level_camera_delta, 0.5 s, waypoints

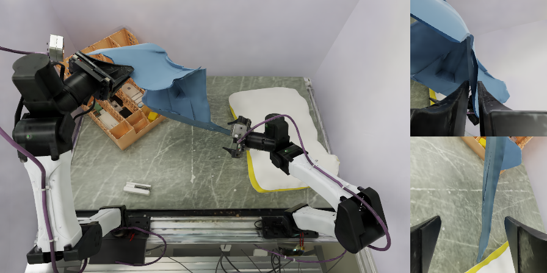R 109 761 468, -88 30 36, 17 -51 84, 86. L -173 431 444, 46 11 88, 40 -91 -10, 14. Camera 963, 3 85 52, 100 -4 0

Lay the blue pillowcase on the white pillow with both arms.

R482498505499500502499 L500500500500500500486
